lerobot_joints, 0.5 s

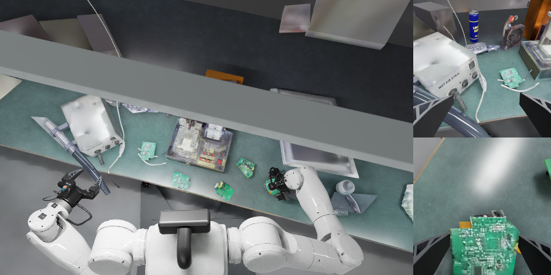R joints 55 23 -86 -99 -18 -13 63, 228 -387 34, -2 25 -97, 96 26 4, 77. L joints 122 -80 -154 -121 1 30 -81, 261 419 245, 78 -29 -56, -36 -93 -2, 90. Camera 52 -47 1344, 31 -1 -95, -2 -100 1
{"right_j1.pos": 54.8, "right_j2.pos": 22.9, "right_j3.pos": -85.6, "right_j4.pos": -99.2, "right_j5.pos": -17.6, "right_j6.pos": -13.4, "right_j7.pos": 62.7, "right_grip.pos": 86, "left_j1.pos": 121.7, "left_j2.pos": -79.6, "left_j3.pos": -153.7, "left_j4.pos": -121.1, "left_j5.pos": 0.6, "left_j6.pos": 29.5, "left_j7.pos": -81.5, "left_grip.pos": 100}

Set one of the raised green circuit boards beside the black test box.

{"right_j1.pos": 47.7, "right_j2.pos": 22.3, "right_j3.pos": -76.4, "right_j4.pos": -104.6, "right_j5.pos": -14.6, "right_j6.pos": -8.9, "right_j7.pos": 65.5, "right_grip.pos": 70, "left_j1.pos": 121.7, "left_j2.pos": -79.6, "left_j3.pos": -153.7, "left_j4.pos": -121.1, "left_j5.pos": 0.6, "left_j6.pos": 29.5, "left_j7.pos": -81.5, "left_grip.pos": 100}
